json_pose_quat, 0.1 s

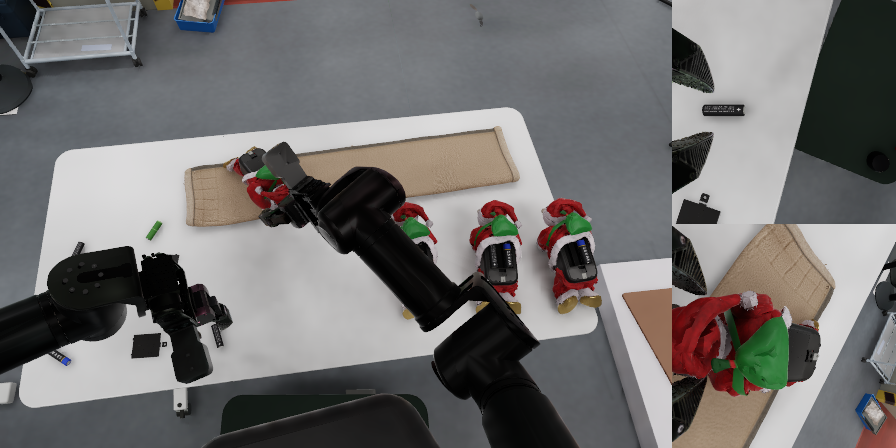R 592 96 75, 48 42 -77, 68 -73 2, 73. L 313 224 59, -6 -2 -100, -36 93 0, 39. Camera 152 -10 922, 41 -2 -91, -1 -100 1
{"right": {"position": [0.592, 0.096, 0.075], "rotation": [0.115, -0.874, -0.347, -0.318], "gripper": 0.073}, "left": {"position": [0.313, 0.224, 0.059], "rotation": [0.033, 0.185, -0.982, 0.006], "gripper": 0.039}}

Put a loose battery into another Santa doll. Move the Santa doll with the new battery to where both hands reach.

{"right": {"position": [0.591, 0.094, 0.073], "rotation": [0.114, -0.875, -0.347, -0.317]}}
